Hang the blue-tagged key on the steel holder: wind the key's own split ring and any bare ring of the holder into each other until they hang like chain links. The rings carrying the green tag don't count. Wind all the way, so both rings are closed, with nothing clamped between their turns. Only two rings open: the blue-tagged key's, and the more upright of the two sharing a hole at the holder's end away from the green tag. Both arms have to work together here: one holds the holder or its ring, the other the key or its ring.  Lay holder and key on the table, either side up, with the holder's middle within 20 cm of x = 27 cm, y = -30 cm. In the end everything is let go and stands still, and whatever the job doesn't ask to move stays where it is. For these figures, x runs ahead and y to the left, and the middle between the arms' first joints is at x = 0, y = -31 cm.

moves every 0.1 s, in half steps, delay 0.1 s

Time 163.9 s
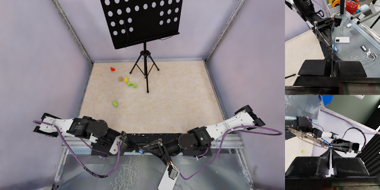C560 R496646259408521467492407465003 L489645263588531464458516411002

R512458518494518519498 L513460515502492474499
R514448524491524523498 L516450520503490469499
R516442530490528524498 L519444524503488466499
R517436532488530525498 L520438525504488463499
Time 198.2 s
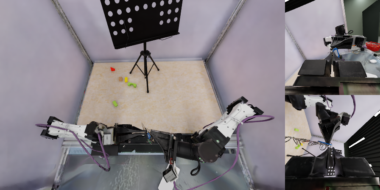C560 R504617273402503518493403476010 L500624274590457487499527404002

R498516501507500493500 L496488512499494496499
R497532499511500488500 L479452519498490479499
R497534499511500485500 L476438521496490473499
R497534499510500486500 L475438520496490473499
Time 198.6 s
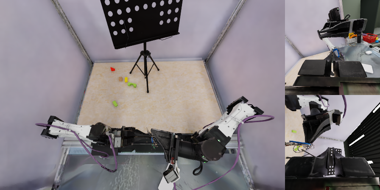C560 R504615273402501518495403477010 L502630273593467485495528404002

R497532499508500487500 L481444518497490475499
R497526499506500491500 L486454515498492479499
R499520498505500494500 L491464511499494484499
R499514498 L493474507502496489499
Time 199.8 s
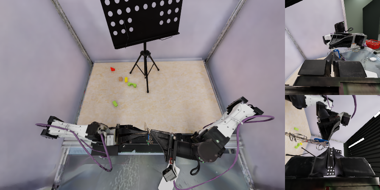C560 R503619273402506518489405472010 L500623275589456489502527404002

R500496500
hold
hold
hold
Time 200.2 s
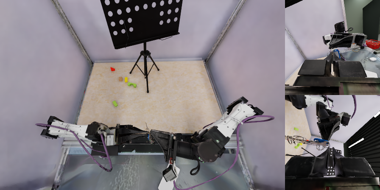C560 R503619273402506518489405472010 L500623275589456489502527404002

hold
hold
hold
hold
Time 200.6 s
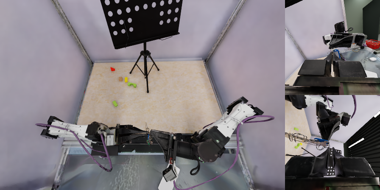C560 R503619273402506518489405472010 L500623275589456489502527404002

hold
hold
hold
hold
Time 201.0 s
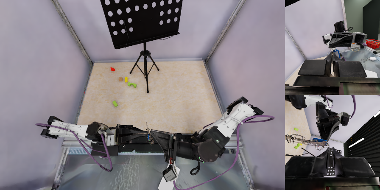C560 R503619273402505518490404472010 L500624275590457489502528404002

L498496501
L498496501
hold
hold
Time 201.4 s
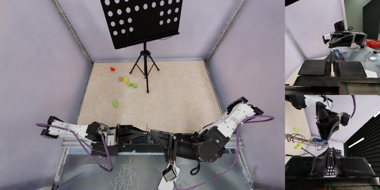C560 R503619273402505518490404472010 L500624275590457489502528404002

hold
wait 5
R508498497
R517498496
R522502493510500493500
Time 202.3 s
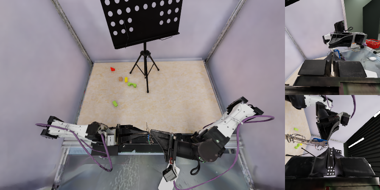C560 R504619273402505518490404473010 L500623275590457489502528404002

R525506490517500486500
R518510490520502484500
R512512492525502480500
R508508494529504478500
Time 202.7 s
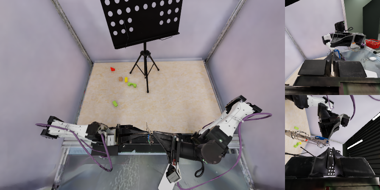C560 R506620272402509517486407467010 L500623275590457489502528404002

R507506493532504476500
R507506493535502473500
R503512491538502471500
R504514492540502470500
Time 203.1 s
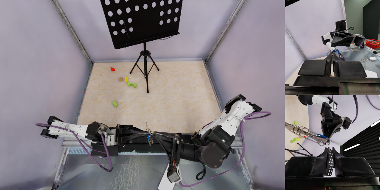C560 R507620271403516519477414455010 L500623275590457489502528404002

R507510495531502479500
R508506497521502485500
R508502502514502493500
R507498503509502496500
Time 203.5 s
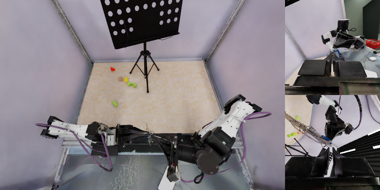C560 R506623269405522520470421446010 L500623275590457489502528404002

R507494503506502498500
R507494503
R507492503
R504492502
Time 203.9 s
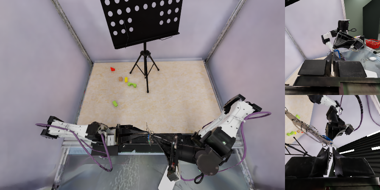C560 R507623269405523521469424444010 L500623275590457489502528404002

R501494502
R501498502
hold
hold
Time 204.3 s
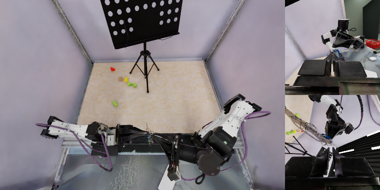C560 R507622270405523522468424443010 L500623275590457489502528404002

hold
R497500499497498488500
R496498498493496476500
R494498499491492465500
R492512498488490457500
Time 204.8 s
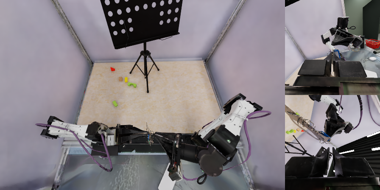C560 R507617270406527520466424444010 L500623275590457489502527404002

R493532500491490451500
R496540501490488446500
R499538498487488446500
R502538499487488446500
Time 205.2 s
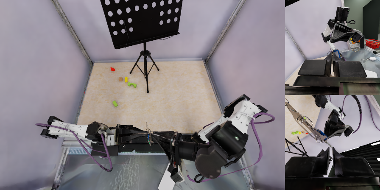C560 R505617270413546516454431444010 L500623275590457489502527404002

R506536498489490459500
R509536496490494471500
R509540496494496480500
R502532499494498487500
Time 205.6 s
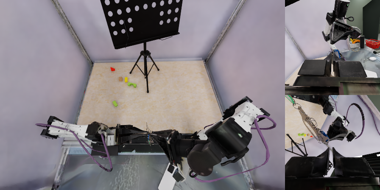C560 R505619270420558512446437444010 L500623275590457489502527404002

R494524499492500491500
R493522500493502493500
R492520498494502495500
R491520497494500495500
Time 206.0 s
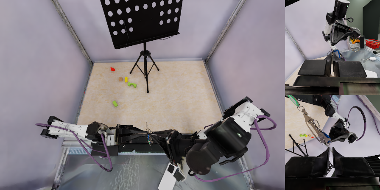C560 R505620270421560511445438444010 L500623275590457489502527404002

R492518498494500495500
R492518498495502496500
R493516497495502496500
R493516497
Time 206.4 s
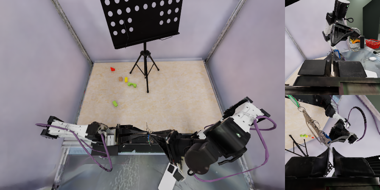C560 R505620270421560511445438445010 L500623275590457489502527404002

R493516497
R493514497
R493514497
R494512499
R497510499
R499508498
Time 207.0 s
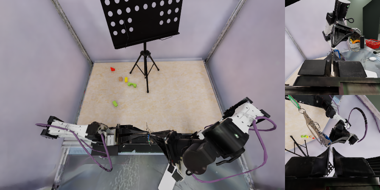C560 R504621270422561510444437446010 L500623275590457489502527404002

R499506498
hold
hold
hold
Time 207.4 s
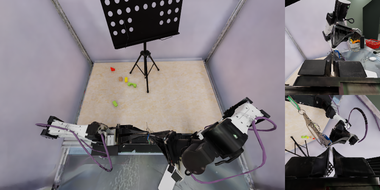C560 R504622270422561510444437447010 L500623275590457489502527404002

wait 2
R504500499
R506498498
R508500497
R509502496
R508504497
R508506497
R508506497
R506504498
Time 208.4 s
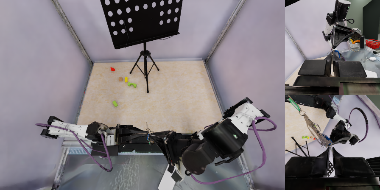C560 R504622270422562510443437448010 L500623275590457489502527404002

R505502497
R505496497
R506494498
R504494499
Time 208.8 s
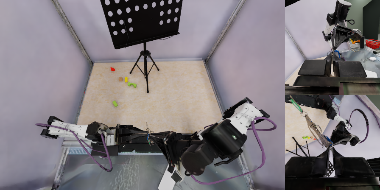C560 R504623269422562510443437447010 L500623275590457489502527404002

R505494504
R503494505
R502494503
R501494504
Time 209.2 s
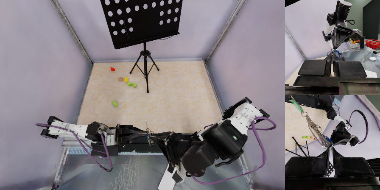C560 R505623269423562511443438447010 L500623275590457489502527404002

R501494502
R501494502
R501494502
R500494500
R500494500
R500496500
R500496500
R500496500
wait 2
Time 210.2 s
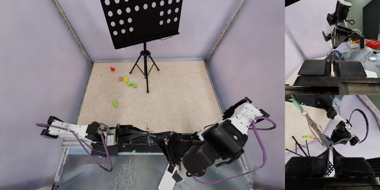C560 R505623269422562511443438447010 L500623275590457489502527404002

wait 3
R497500499
R496500498
R493502497
R491504497
R491504497
R491504497
R489504495
R489504495
R491504494
R491504494
R494506495
